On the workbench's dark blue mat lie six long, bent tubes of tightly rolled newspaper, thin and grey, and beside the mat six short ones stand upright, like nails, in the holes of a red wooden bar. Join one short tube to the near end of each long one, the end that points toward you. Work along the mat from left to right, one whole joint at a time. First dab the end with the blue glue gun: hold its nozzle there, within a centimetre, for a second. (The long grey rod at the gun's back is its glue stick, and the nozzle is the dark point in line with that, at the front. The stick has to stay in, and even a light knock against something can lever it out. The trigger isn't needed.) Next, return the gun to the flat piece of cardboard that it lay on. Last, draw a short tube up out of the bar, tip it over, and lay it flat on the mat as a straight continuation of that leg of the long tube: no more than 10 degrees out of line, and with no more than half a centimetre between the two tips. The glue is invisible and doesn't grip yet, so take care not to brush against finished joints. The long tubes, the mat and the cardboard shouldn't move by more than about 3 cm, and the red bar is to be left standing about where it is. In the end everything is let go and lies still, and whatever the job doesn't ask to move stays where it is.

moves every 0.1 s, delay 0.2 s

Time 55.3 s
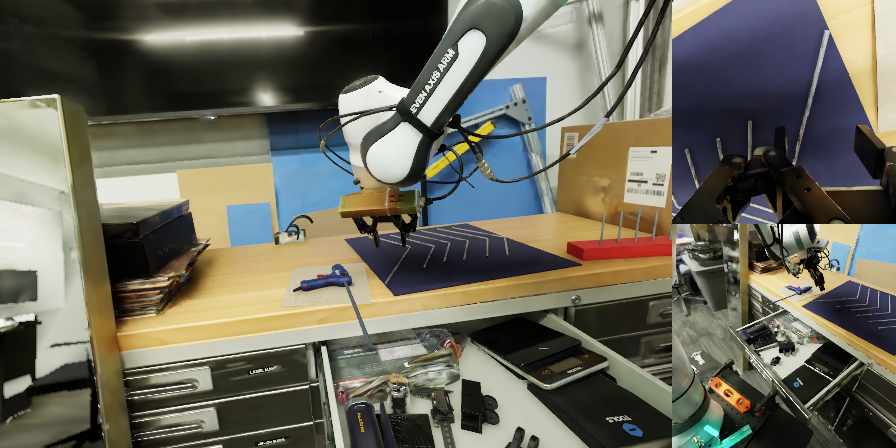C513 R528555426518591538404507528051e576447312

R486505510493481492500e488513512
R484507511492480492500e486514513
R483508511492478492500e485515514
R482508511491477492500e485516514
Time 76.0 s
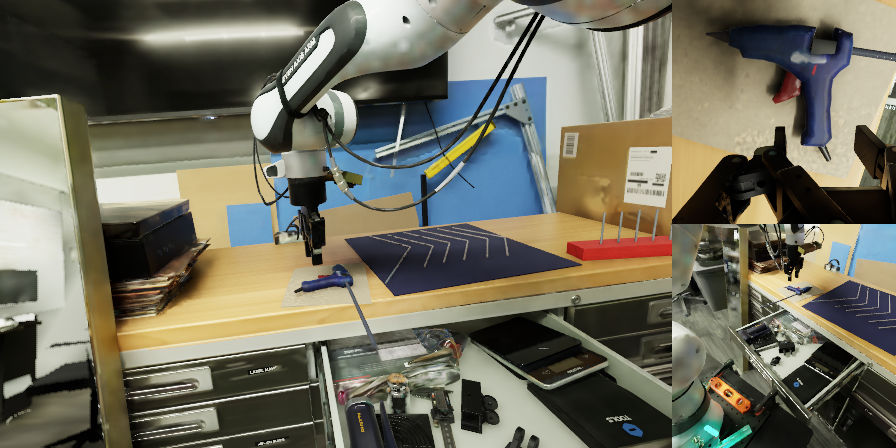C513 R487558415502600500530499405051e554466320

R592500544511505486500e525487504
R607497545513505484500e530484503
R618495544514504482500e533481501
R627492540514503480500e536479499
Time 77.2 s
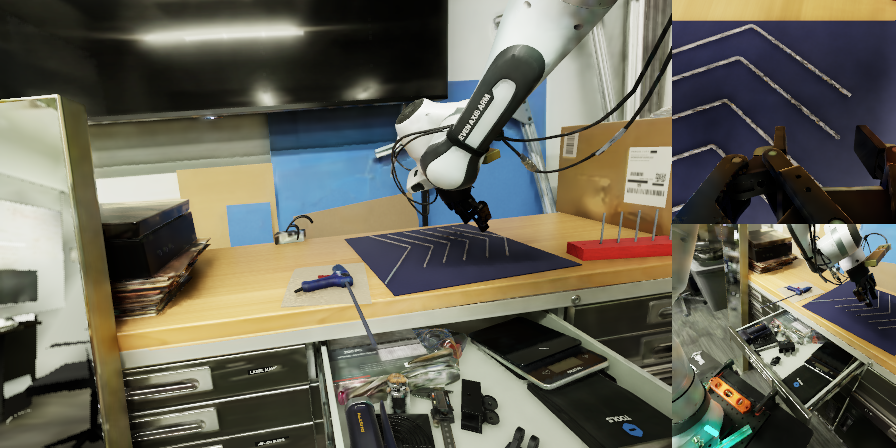C513 R590553448556575535536516408051e582454321

R586495471501490486500e529479478
R576498468500490488500e526481477
R565499466499491490500e523483477
R555500466498492492500e519485479
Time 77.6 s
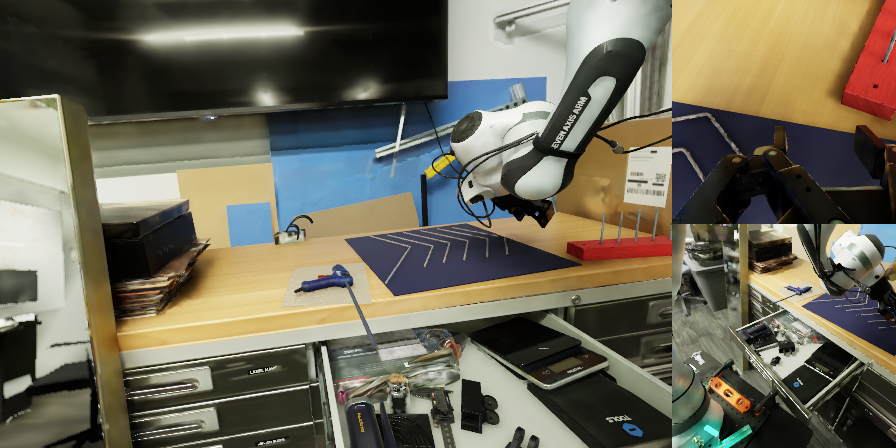C513 R621552442565563542548510413051e592449317

R545500468498492493500e516487480
R536500473498493495500e513489483
R527499479499495497500e509491486
R518497486500497498500e506494490
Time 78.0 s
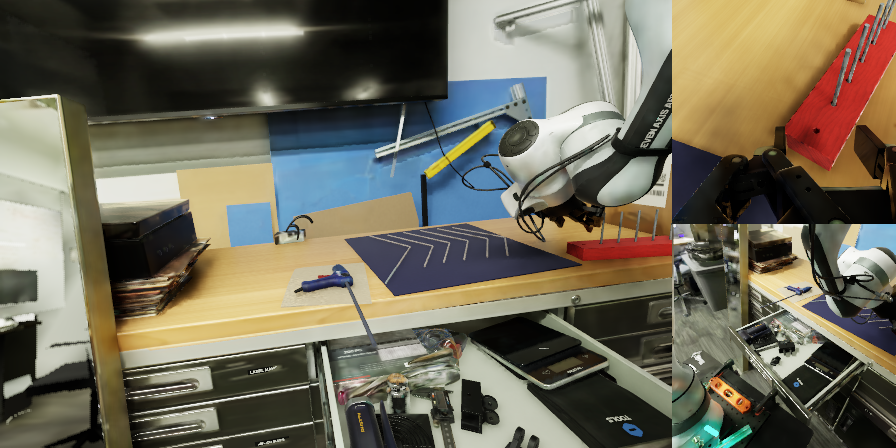C513 R638554433566559547556502418051e598445311

R511494494e503496494
R507493499
R505493502
R505493503
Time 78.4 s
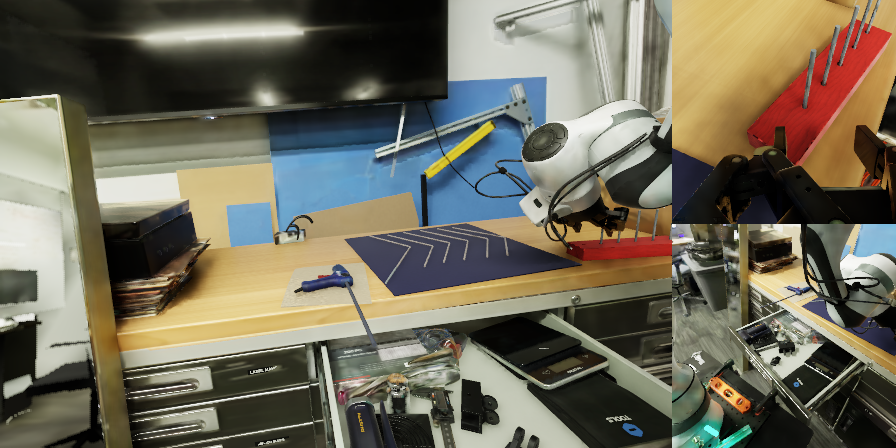C513 R642556427566558548560498420051e600443309

R505494504
R506494504
R506494504
R505496503
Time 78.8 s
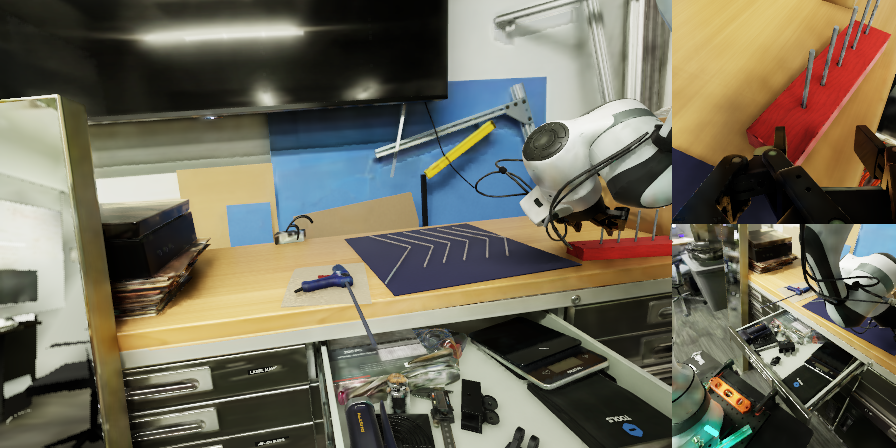C513 R642555427566558548560499420051e600443308

R503498503
R502499503
R501500503
R500500503
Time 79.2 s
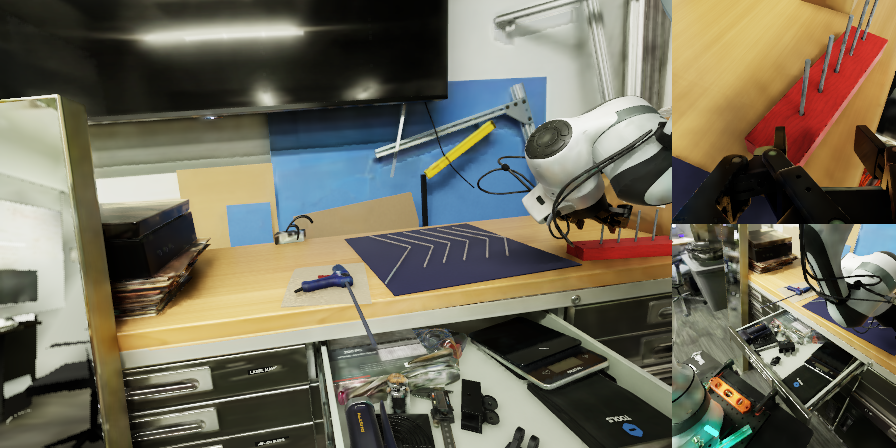C513 R643554427566557549559500420051e600443308

R500501503
R500501502
R500502502
R500502501
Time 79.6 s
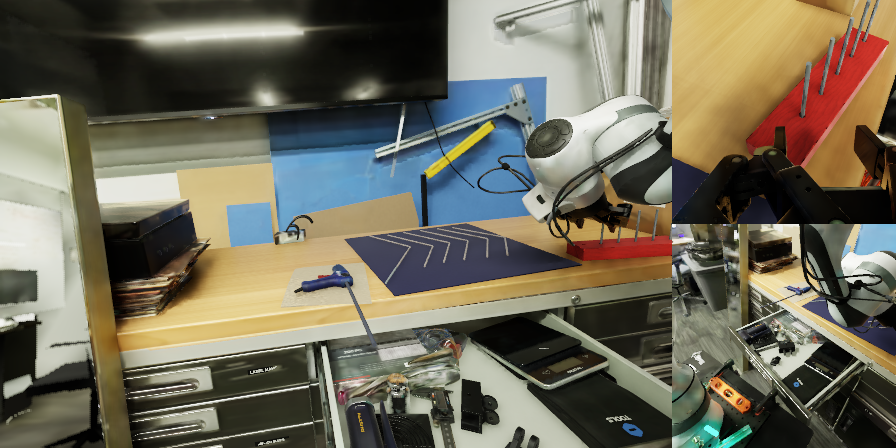C513 R643553428566557549559500420051e600443308

R500502501
R500502501
R500502501
R500502501
R500502501
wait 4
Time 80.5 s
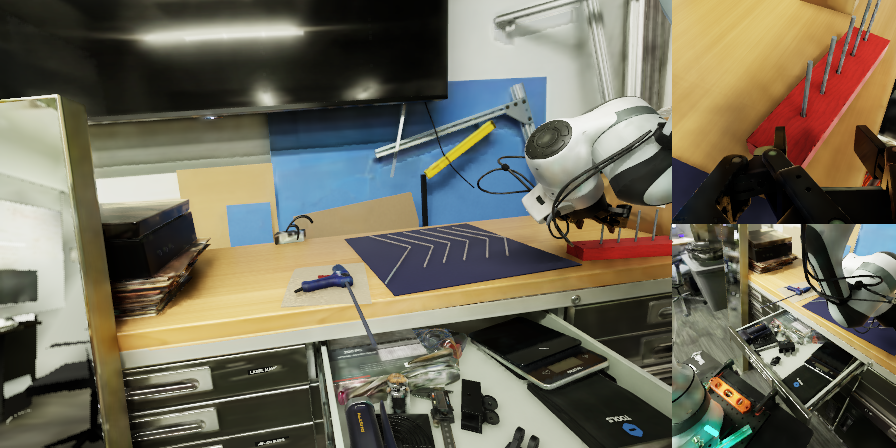C513 R644554428566557549559500420051e600443308

hold
R507506507500500500477
R514512513500500500477
R515513513500500500480
R516514514500500500490
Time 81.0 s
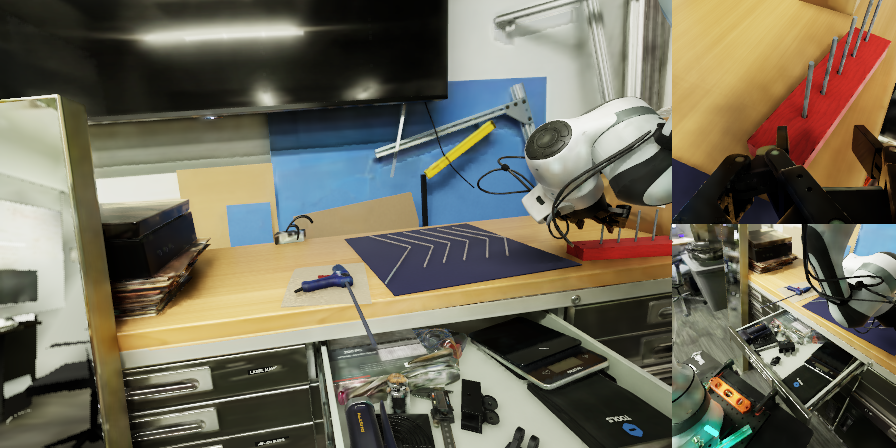C513 R644554429566557549560500420043e601444309

R514513514
R512511514
R511509513
R509508511
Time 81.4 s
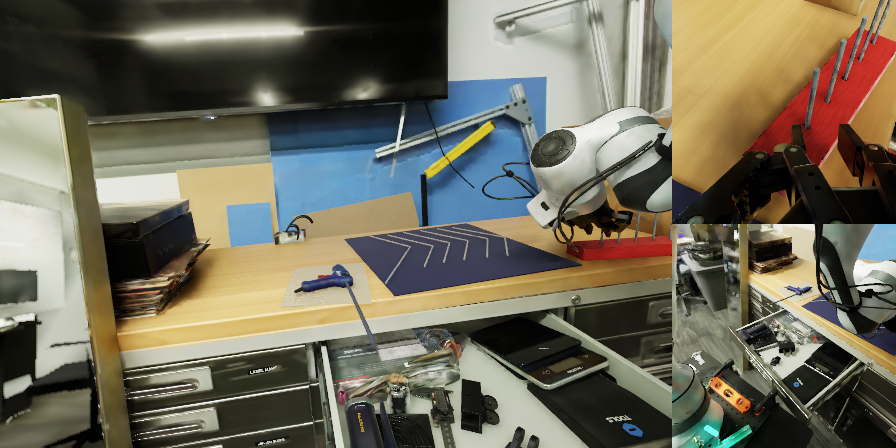C513 R649558432566557549560499420028e602447313

R506505508
R506504507
R506503506
R507503506
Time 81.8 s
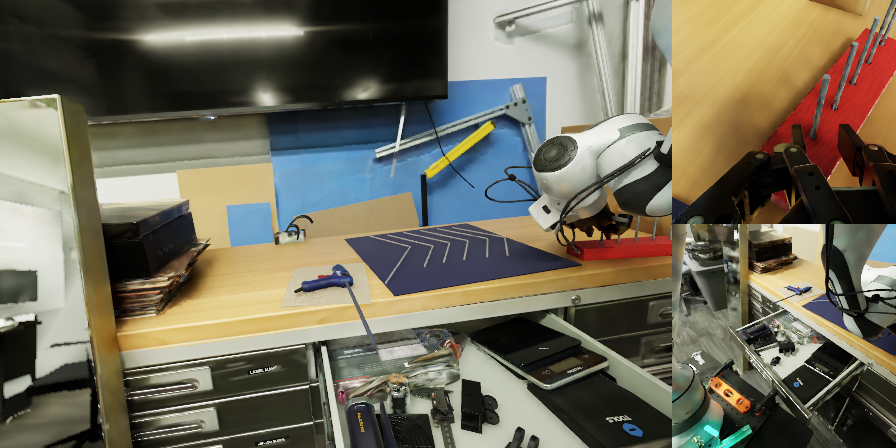C513 R651560435566557549560499420028e604450316

R508504506
R506503505
R504502503
R501501502
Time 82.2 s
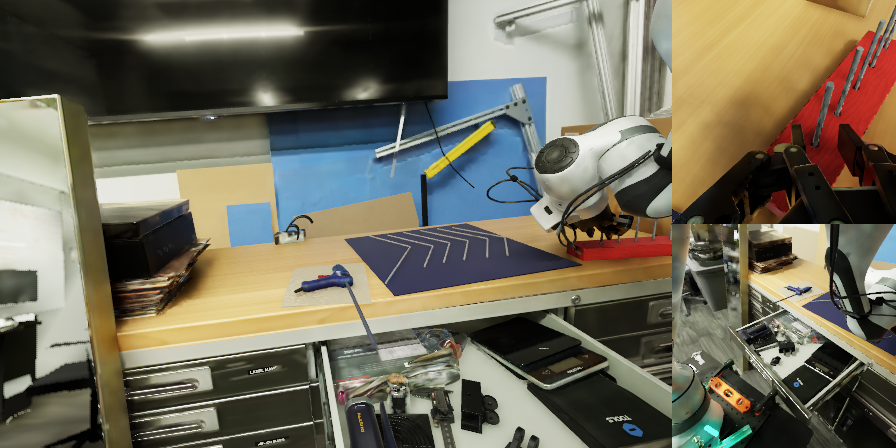C513 R653561436566557549560500420028e604451317

hold
hold
hold
R500500500500500500473
R500500500500500500473
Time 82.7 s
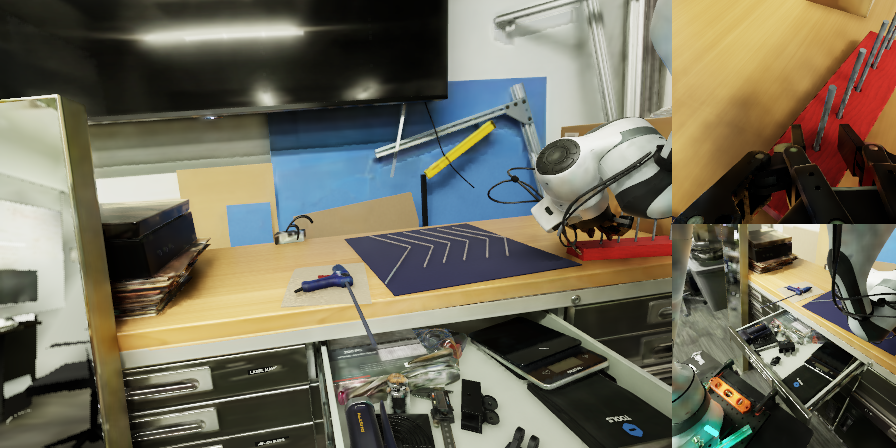C513 R654561437566557549560500420028e605451318

R500500500500500500475
R500500500500500500486
R500500500500500500495
hold
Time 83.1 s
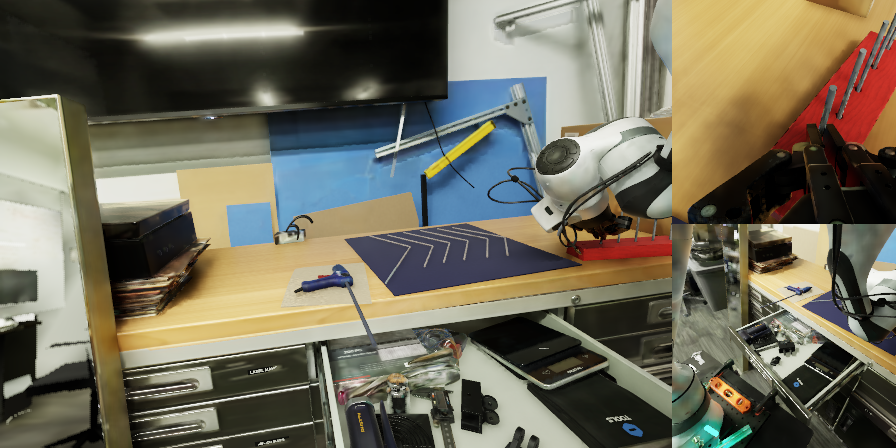C513 R654561437566557549560500420004e605451318

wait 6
R500496497
R500491495
R500486494
R499481493
R499478493
R499477492
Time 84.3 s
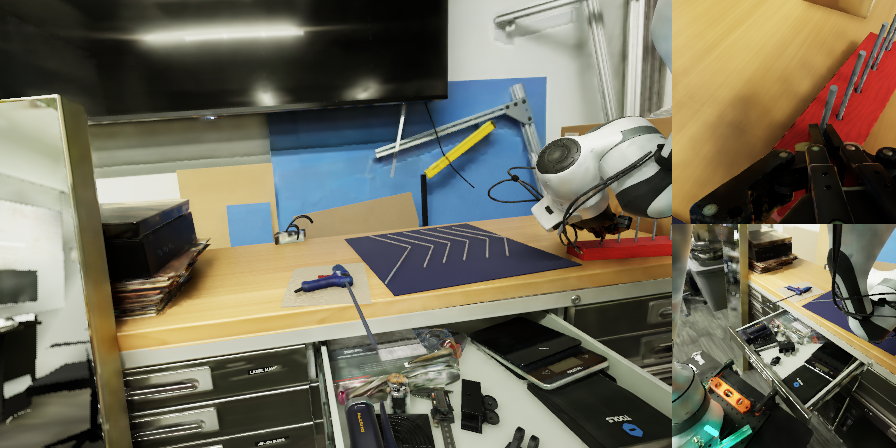C513 R654561437566557549560500420003e605451317

R499476491
R498476489
R495468488499502502498
R492461486500503504498
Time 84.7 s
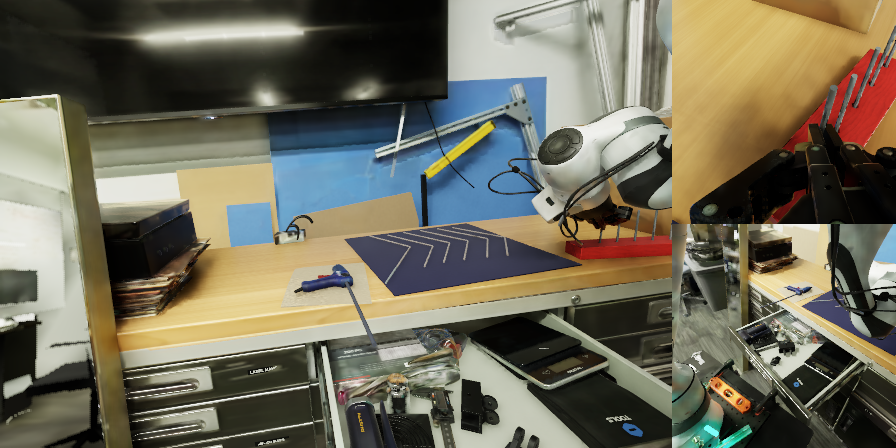C513 R654555438566556551560501420003e604449315

R481469484504507509498
R470480482507510513498
R463493480509513516498
R460500480511515518498
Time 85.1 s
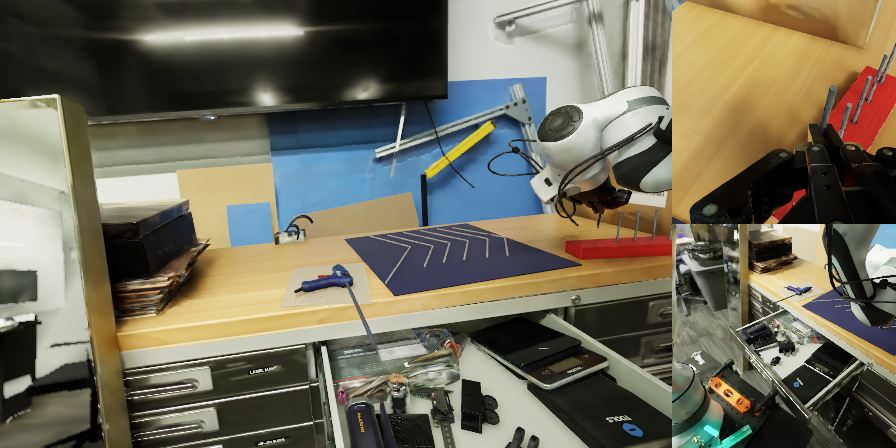C513 R652546439565556551558507419003e603446312

R460503479512517519498
R460503480513517519498
R460502480513518519498
R461501480513518519498
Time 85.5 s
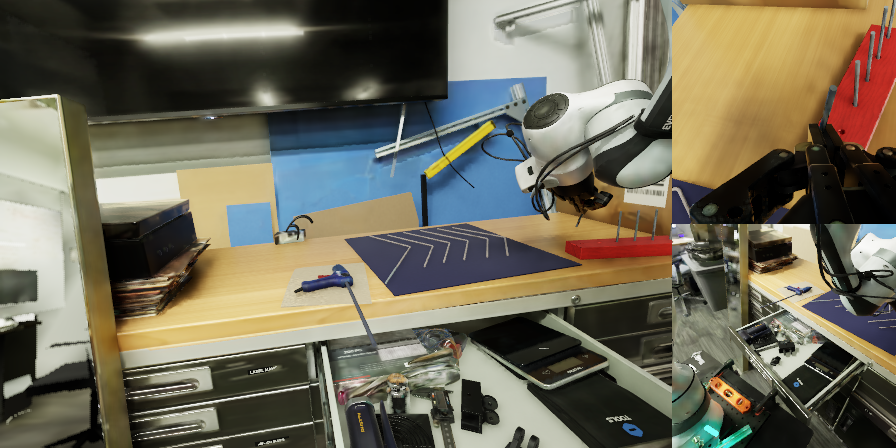C513 R641546438561561551545527415003e601444309

R461500480512519519498
R462500479512519519498
R462500479511519518498
R462500479511519518498
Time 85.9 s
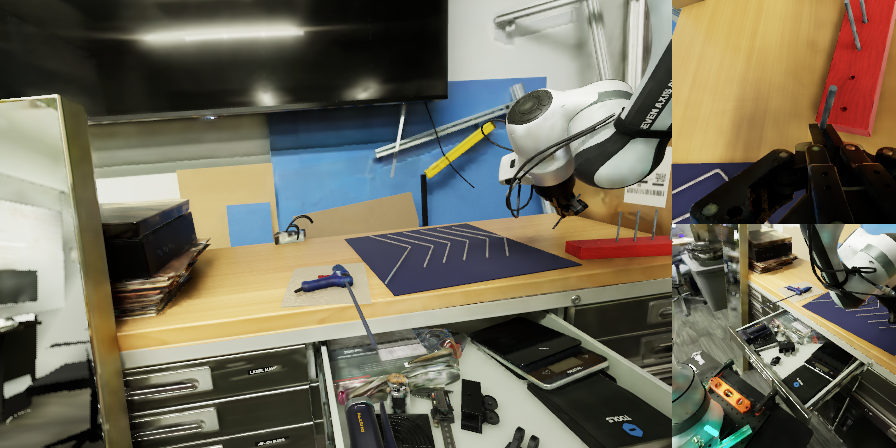C513 R629547437556565551524546415003e599443308

R462501479511520518498
R463501479511520518498
R463501479510521518498
R464501479509521518498
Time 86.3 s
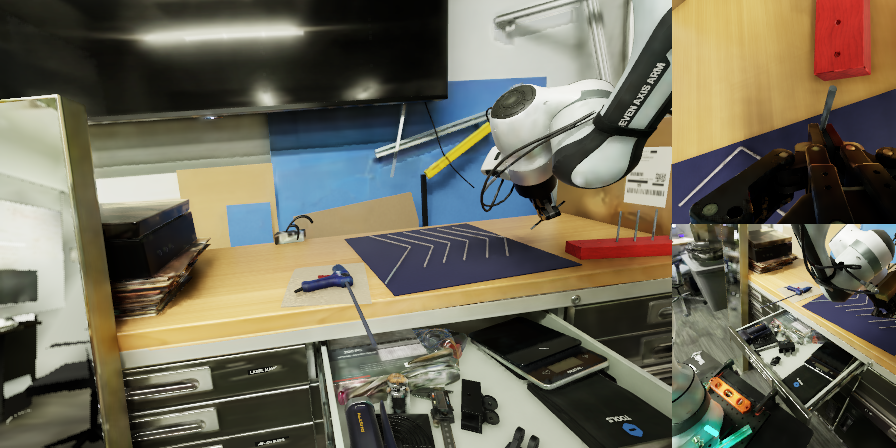C513 R618548436551569551500559420003e597442306

R464500479509521517498
R465500479509521517498
R465501479508521517498
R466501478508522517498
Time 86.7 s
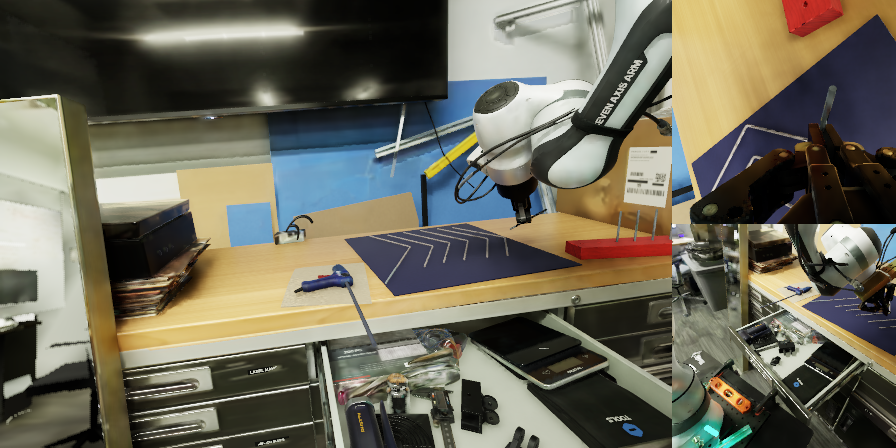C513 R606549435546573551474566429003e595441306

R466501479508522516498
R466501479507522516498
R466501478507522516498
R467501478506522516498
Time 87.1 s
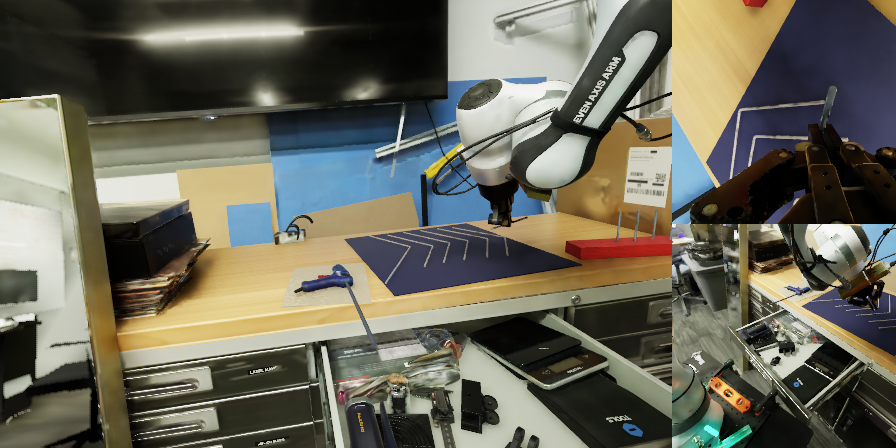C513 R595550434541576551450565444003e593441305

R467501478506522516498
R468501478505523516498
R468501479505523516498
R467502479505523516498
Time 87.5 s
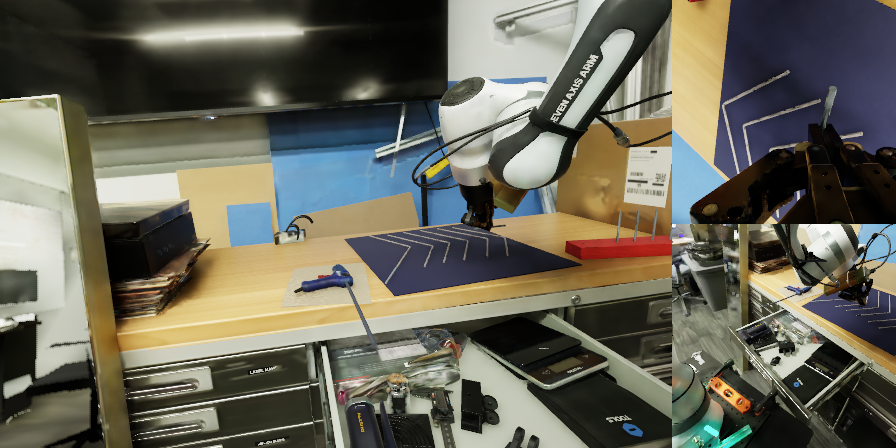C513 R582551432536579550426557463003e590441305

R467502480505523515498
R467502480504523515498
R467503481504523516498
R468503482503523516498
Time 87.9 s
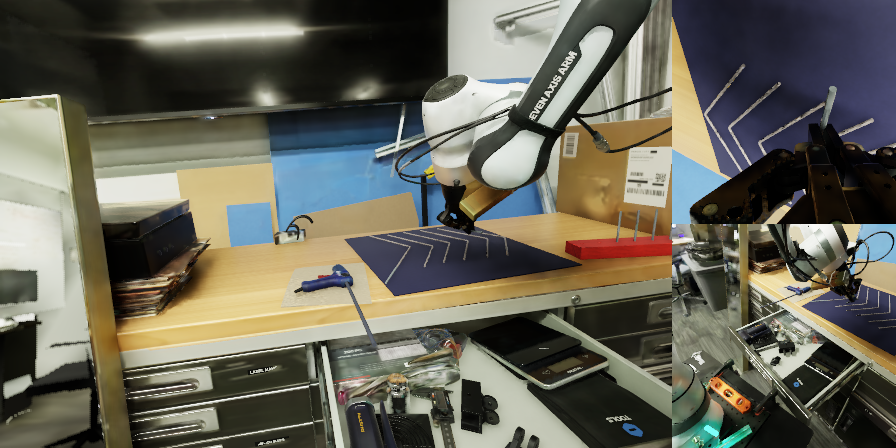C513 R572551431531581550413545481003e588441305

R468504483503523516498
R467504484503523515498
R466504486503523515498
R468505487502522514498
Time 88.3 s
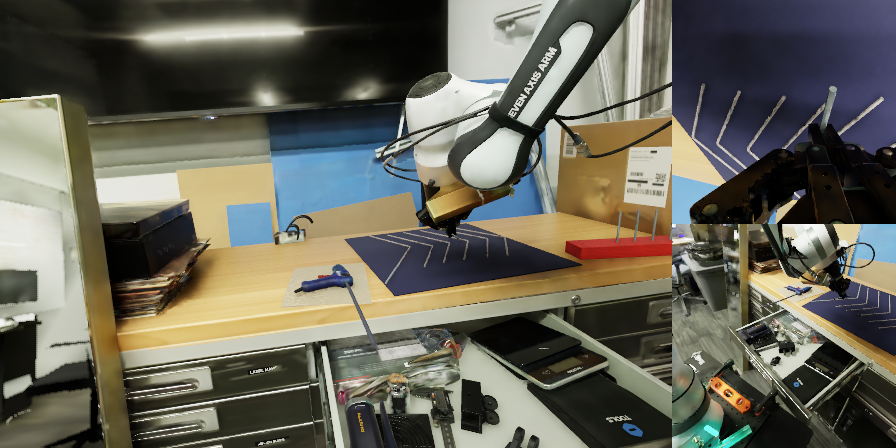C513 R561552428526583549404529503003e586441305

R476505489500517511498
R481506491499515509498
R484506491499514507498
R485506492499513506498
